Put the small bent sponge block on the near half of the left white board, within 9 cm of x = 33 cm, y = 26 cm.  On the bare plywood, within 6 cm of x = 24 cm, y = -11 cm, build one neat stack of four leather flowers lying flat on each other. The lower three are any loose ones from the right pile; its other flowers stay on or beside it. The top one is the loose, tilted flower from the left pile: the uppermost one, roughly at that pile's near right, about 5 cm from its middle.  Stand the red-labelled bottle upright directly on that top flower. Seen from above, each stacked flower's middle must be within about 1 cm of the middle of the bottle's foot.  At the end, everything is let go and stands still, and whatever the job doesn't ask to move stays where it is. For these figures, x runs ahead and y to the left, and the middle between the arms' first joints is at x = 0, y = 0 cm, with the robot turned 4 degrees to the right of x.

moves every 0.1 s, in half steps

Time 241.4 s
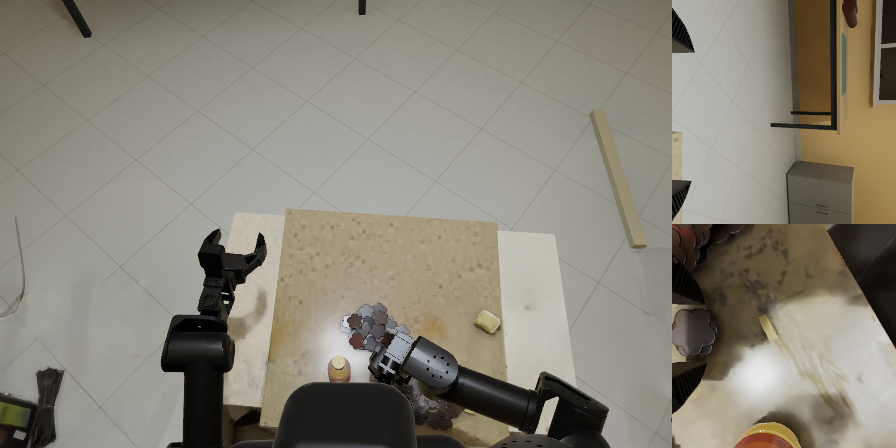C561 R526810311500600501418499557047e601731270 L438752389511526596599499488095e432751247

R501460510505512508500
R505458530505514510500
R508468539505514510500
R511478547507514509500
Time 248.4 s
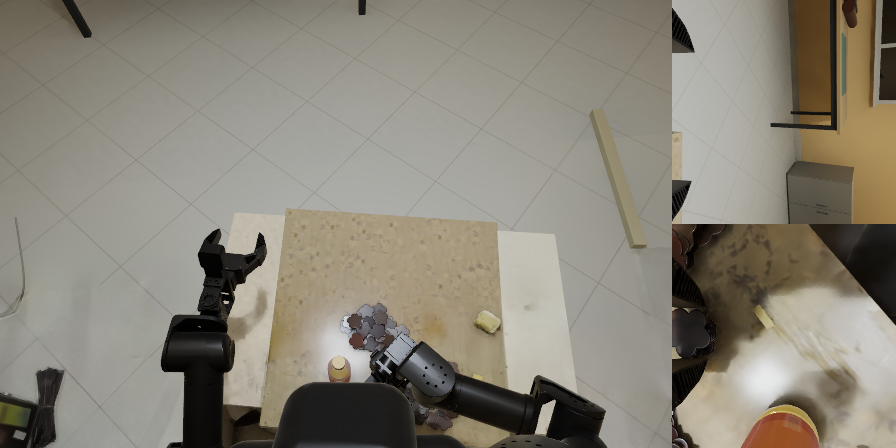C561 R525809310500600500429500570044e600732269 L438752389511526596599499488095e432751247

R498508500500500500506
R500504500
hold
hold
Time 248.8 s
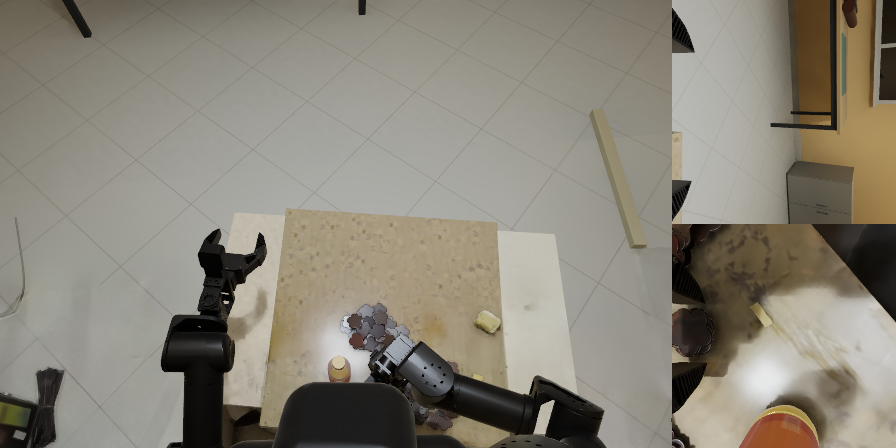C561 R525810310500600500429500570048e600732269 L438752389511526596599499488095e432751247

hold
R496474498497512510505
R490448497494526521505
R480434500495532527509
R470434497495530527507
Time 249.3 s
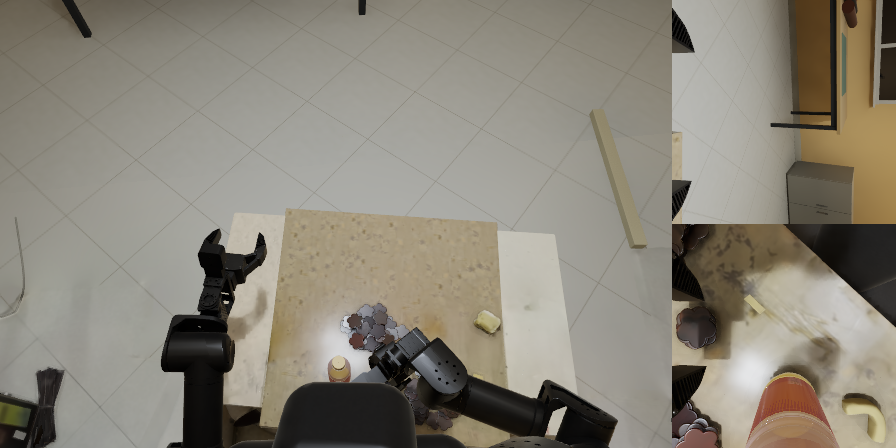C561 R522800310486599497442494582054e603732266 L438752389511526596599499488095e432751247

R467440495494530525510
R467448495492530525508
R467456495493532527510
R470460497495532527507
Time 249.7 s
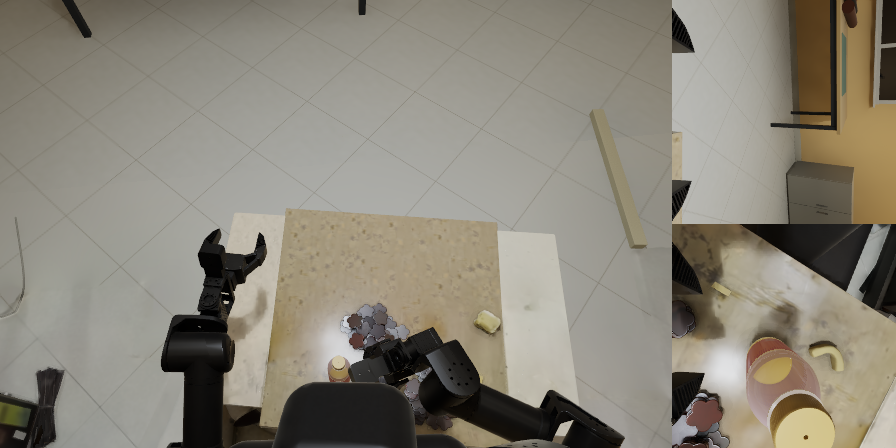C561 R516790309468595498464490593064e603733260 L438752389511526596599499488095e432751247

R473464495494530525510
R475468494492530525508
R478472496492532525510
R480476498492532525507
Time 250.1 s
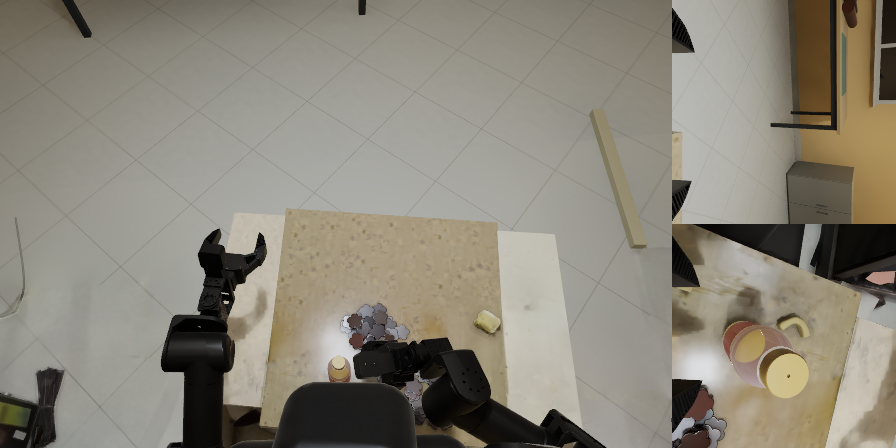C561 R511784309451587502487490599074e601736251 L438752389511526596599499488095e432751247

R480478498493532527507
R484482498493532527500
R486486497492532525500
R486488499492532525500
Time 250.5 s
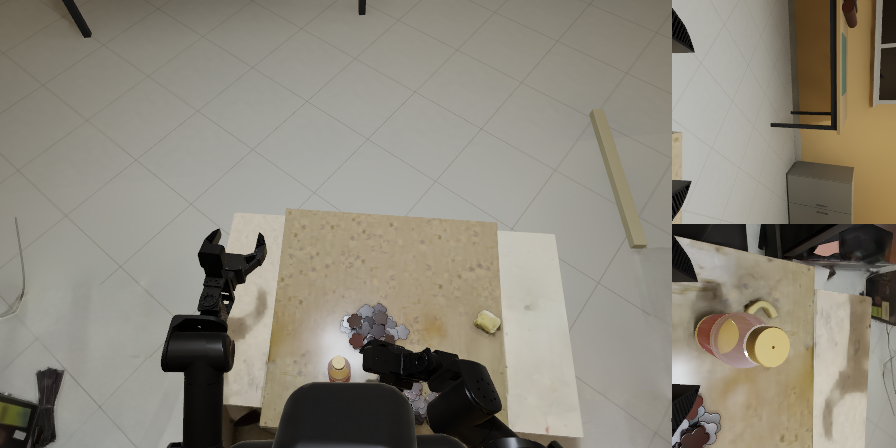C561 R507781309439578510508494599079e598739240 L438752389511526596599499488095e432751247

R486494499494528521500
R490502499494524519500
R494502499497514510500
R502504500
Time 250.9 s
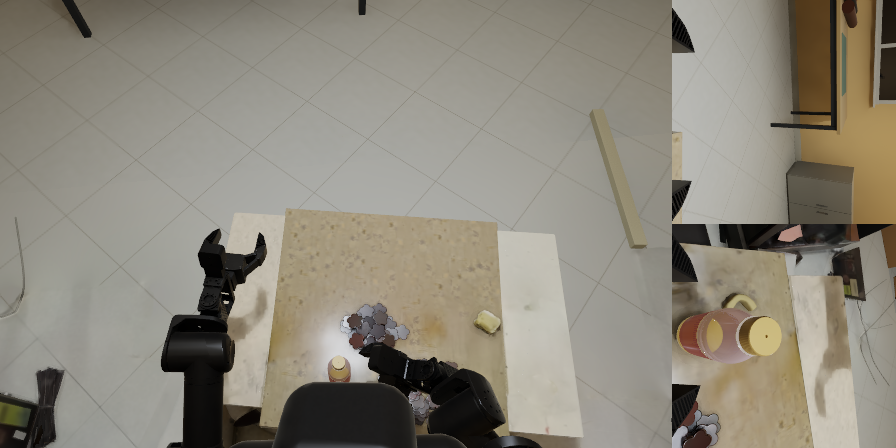C561 R505780309432571517525500597079e592741228 L438752389511526596599499488095e432751247

hold
hold
hold
R484510504
R471522509
